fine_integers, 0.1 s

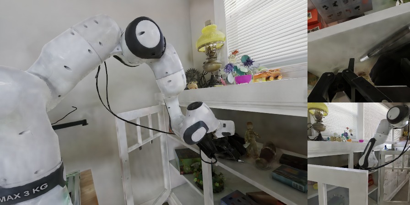R 731 -99 -341, 60 -9 -79, 37 91 18, 75. Camera 108 -422 -7, 52 85 -7, 85 -53 -9
73129,-9898,-34074,5526,24263,677,7488

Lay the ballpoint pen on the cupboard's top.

73926,-9488,-34983,5591,24438,614,7457
